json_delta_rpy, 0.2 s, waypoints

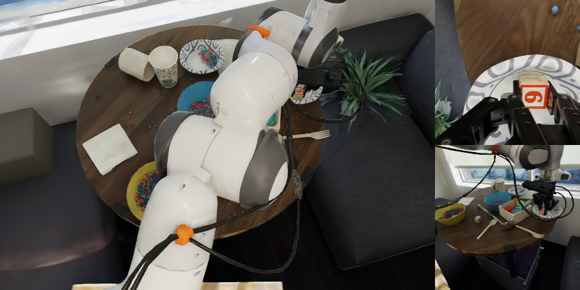R 651 -358 32, -5 0 -100, 12 99 -1, 30. Camera 51 -113 861, 45 1 -89, 1 -100 0

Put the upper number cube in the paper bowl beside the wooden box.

{"arm": {"position": {"x": 12.2, "y": -1.2, "z": -6.5}, "rotation": {"roll": 0.2, "pitch": -2.5, "yaw": 1.5}, "grip": 0.00}}
